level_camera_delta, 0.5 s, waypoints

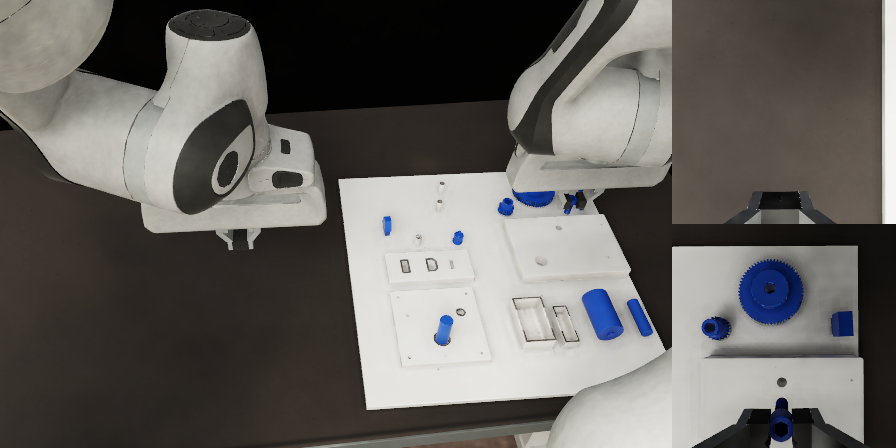R 336 625 617, 0 100 0, 100 0 9, 11. L -100 579 498, 0 100 1, 100 0 8, 0. Camera 708, 2 74 67, 100 -2 0

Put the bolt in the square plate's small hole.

R366508381500500500489 L500500500
